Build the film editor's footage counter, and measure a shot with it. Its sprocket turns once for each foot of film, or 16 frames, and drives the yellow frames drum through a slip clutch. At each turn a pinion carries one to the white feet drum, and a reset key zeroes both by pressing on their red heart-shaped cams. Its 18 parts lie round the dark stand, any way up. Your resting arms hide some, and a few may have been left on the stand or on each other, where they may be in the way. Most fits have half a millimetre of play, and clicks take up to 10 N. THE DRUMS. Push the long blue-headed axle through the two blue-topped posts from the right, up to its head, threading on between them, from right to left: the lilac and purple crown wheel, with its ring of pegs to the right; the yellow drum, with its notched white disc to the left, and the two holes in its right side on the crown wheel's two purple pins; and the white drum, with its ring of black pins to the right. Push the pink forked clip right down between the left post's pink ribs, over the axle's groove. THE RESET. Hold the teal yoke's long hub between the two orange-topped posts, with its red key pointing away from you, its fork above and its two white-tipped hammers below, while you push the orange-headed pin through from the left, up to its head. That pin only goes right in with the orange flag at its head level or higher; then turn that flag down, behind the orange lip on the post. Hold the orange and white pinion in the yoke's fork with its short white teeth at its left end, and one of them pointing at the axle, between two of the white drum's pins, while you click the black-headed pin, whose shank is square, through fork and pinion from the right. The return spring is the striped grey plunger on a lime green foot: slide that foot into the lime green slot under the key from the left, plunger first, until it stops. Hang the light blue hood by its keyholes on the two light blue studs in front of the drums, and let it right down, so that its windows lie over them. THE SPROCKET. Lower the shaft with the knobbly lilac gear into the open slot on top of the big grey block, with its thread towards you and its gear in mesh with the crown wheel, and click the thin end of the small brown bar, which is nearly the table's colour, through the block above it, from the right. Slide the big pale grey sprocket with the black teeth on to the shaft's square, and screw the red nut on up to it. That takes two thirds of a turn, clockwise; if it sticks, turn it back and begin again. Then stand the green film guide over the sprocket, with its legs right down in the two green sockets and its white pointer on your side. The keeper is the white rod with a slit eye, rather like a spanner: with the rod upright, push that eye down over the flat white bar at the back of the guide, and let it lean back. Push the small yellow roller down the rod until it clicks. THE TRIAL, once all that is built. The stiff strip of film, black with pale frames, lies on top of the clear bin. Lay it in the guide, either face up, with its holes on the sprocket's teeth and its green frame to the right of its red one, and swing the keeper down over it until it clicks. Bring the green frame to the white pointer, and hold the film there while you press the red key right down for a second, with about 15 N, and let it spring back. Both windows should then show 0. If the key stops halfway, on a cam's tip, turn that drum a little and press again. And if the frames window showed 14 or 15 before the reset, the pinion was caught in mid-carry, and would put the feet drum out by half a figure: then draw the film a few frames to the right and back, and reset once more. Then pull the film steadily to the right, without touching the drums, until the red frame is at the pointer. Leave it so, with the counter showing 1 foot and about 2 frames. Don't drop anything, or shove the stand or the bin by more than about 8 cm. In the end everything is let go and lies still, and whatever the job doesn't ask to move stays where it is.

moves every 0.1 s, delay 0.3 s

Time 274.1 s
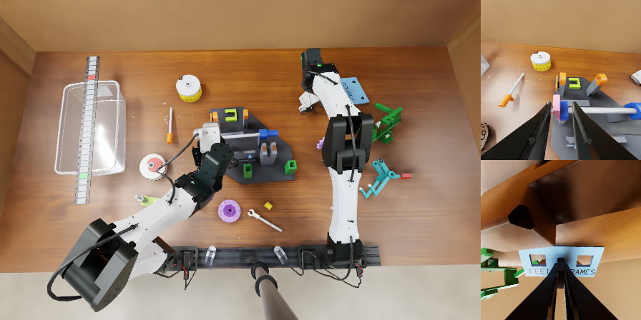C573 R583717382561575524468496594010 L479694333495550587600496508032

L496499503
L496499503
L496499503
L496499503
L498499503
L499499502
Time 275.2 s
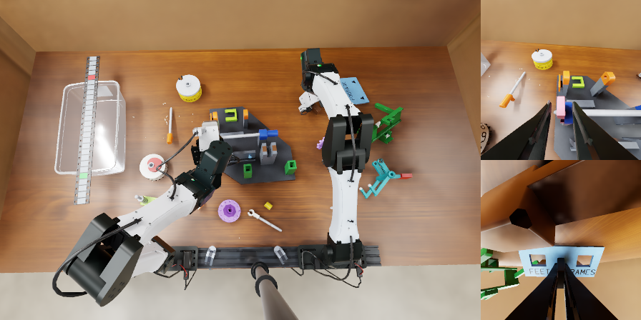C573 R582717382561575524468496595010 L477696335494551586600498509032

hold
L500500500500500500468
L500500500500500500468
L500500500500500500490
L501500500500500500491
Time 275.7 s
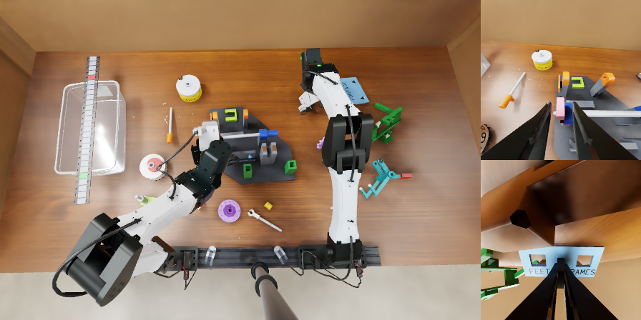C573 R582717382561575524468496595010 L477696335494551586600497509021

L501500500500500500491
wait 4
L500496499
L499493499499500501491
L499489499
L499485499
L499482499
L499480499
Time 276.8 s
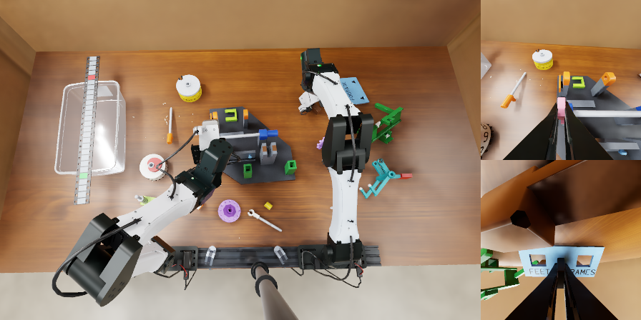C573 R582717382561575524468496595010 L477696335493552585600499509009

L499479499
L499478500503500498491
L499483499503500498491
L499488499
L500491499
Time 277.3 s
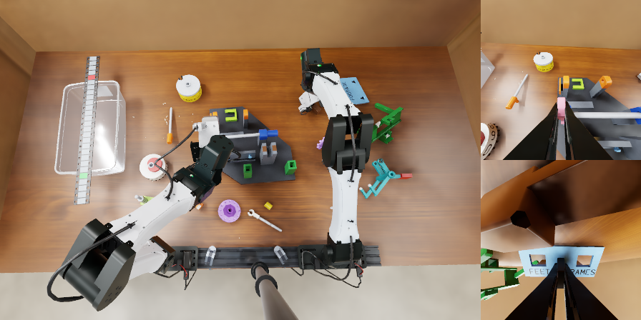C573 R582717382561575524468496595010 L477691335492553585600500509009

L499492499
L499493498
L499494497
L499495498
L499498499
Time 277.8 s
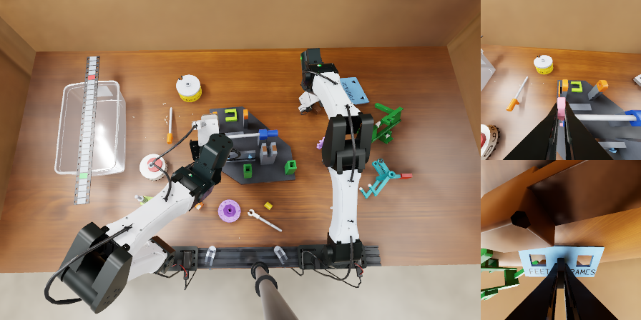C573 R582717382561575524468496595010 L477689336493551585600499509009

hold
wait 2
R500500500500500500540 L498500496495499498491
R500500500500500500540 L495499494491497497491
R502498500500501498540 L495497495489494491491
R506496499500501496540 L494496499489490485491
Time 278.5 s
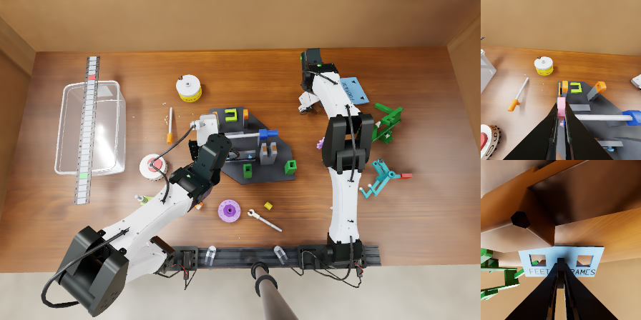C573 R582717382560576524468495594016 L477688335493552585600499509009

R503488497500502496537 L493500500488488482491
R499481492499502496518 L494503500487487482491
R491473494501502498500 L494506500486487482491
R485468498505502499500 L495510501484487482491
R476464502510502503500 L496513501484488484491
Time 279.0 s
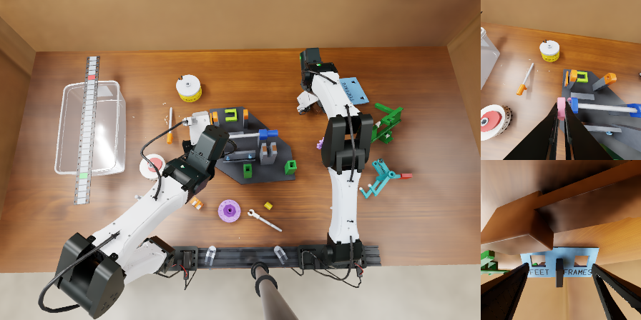C573 R580716380559578522467498594093 L472688330491570571598493519009

R469462503512502505500 L498514501485489485491
R471463503513502506500 L500512500488492487491
R468463503514502508500 L499512500489492488491
R466465500513502510500 L498512500489492489491
R463468497512502511500 L497513501488492490491
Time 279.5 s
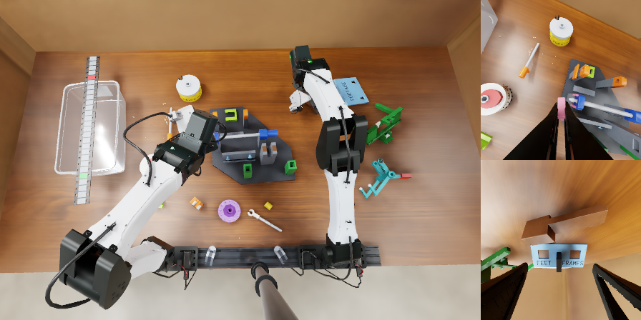C573 R571711379557578525467494594093 L469690329494583556592484535009

R472475497509501509500 L499511501491494492491
R471477494508501509500 L499512501491494492491
R470478490507502510500 L498513500490493492491
R465477487507502511500 L496514500488492491491
R473481489506501509500 L498512501491494493491
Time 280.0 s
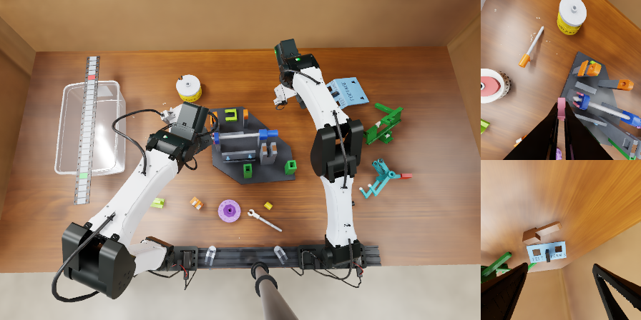C573 R557702380548580535468478592093 L468693327499590544587479544009

R473482486505501510500 L499512501491494493491
R472484483504501510500 L498513500489493492491
R466481482505501512500 L495516500488492491491
R473483486504501509500 L497514501491494493491
R472484484504502510500 L498514500490494493491
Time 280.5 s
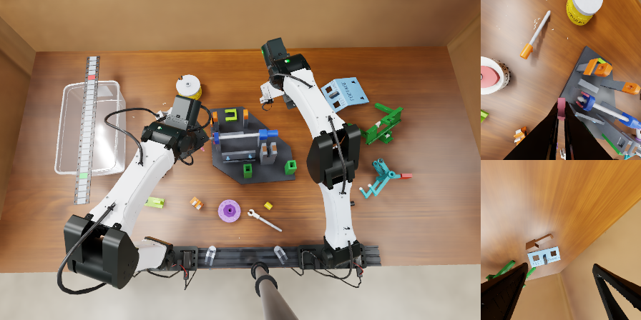C573 R543696376538583542472467590093 L466695326505595532581478554009

R472485482503502511500 L498514499489493492491
R467484477503502512500 L496517500488492491491
R475485481503501510500 L498514500490494493491
R475487479502501510500 L498515500490494493491
R475489477501502511500 L498515499489493492491
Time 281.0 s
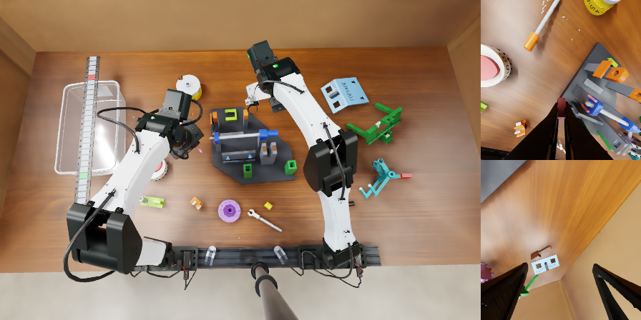C573 R529691371527585546476460588093 L464698325511597521575478563009

R469489474500502512500 L495518499487492491491
R475490479501502510500 L498516499490494493491
R476491476500502510500 L498516500490494492491
R478493472498502510500 L498516499489493492491
R473493468498502511500 L495519498487492491491
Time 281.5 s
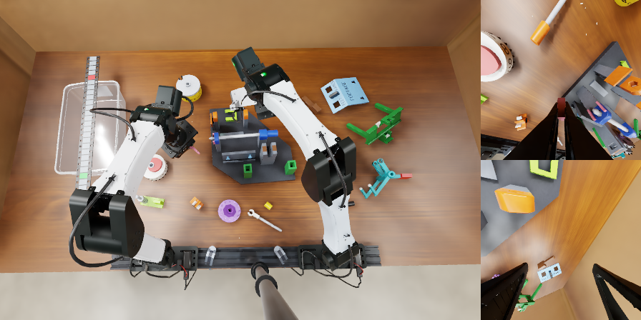C573 R518688364517587547480457588093 L462701324516598511569481570009

R479493475498501509500 L498516498490493493491
R479495472497502509500 L498516498489493492491
R481498469496502509500 L498517499488493492491
R478499463495502510500 L496520499487492491491
R483497471496502508500 L498517498490494493491
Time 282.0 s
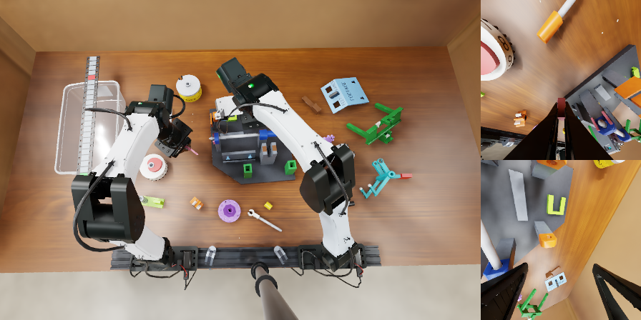C573 R506686355507589545484457589093 L460705324525597501562483577009

R483498470496502508500 L498516498490494493491
R485501466495503508500 L497517498489493492491
R482503460493503508500 L495521498487492491491
R485500470495502507500 L497518497489494493491
R488502469494503506500 L499516498490494493491
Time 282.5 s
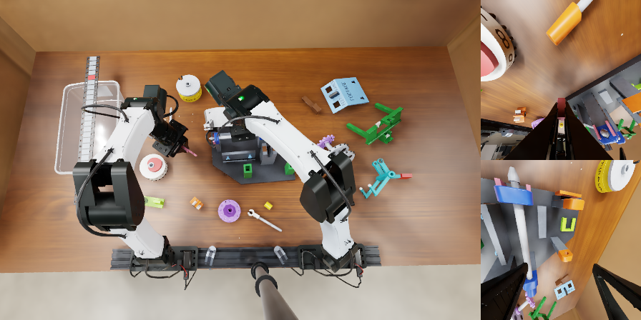C573 R499688343500592539488461591093 L458709323532594492555488583009

R491505465493503506500 L499515499491495493491
R488507458492503506500 L497518498489494493491
R490503467494502505500 L498516497491495494491
R492504467493503505500 L499514498493496495491
R495506465492504504500 L499512499493496496491
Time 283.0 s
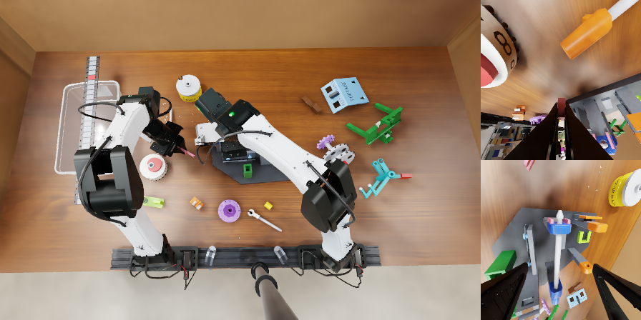C573 R492691330495595531491469595093 L456713323540590484548494588009

R494509458491504504500 L498514499493496496491
R495506467493503503500 L499514498493497496491
R498507466493503503500 L500511497495498497491
R501508464492504502500 L501509498496498497491
R500511457490504502500 L501508498496499498491
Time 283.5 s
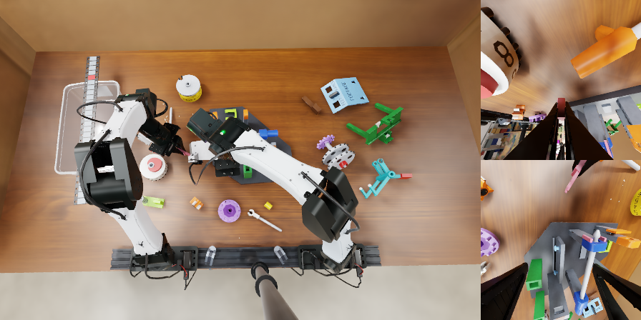C573 R488694318493597523493477597093 L455715323543588481545497589009

R499506467492503502500 L501508498496499498491
R502507466492504501500 L501508497496499498491
R505509463492504501500 L501507497497499498491
R506511457491504500500 L501504497
R504507467493504500500 L501502498
